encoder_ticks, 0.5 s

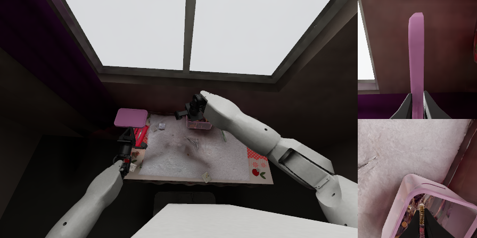R joints -35 -25 60 85 39 -25 71, 559 -4 144, 12 18 -98, 92 34 18, 5. L joints -21 37 -19 -92 -54 14 -31, 477 322 147, 100 -5 -1, -1 0 -100, 11. Torso joints -170. Base. Head 0 62. Camera 160 60 878, 47 0 -89, 1 -100 1
1655,1762,2728,3010,2486,1758,2852,5,1811,2468,1826,1001,1438,2211,1700,11,-170,0,0,2048,2048,2750

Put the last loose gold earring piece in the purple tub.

1681,1756,2643,2955,2436,1704,2802,3,1811,2468,1826,1001,1438,2211,1700,0,-170,0,0,2048,2048,2749
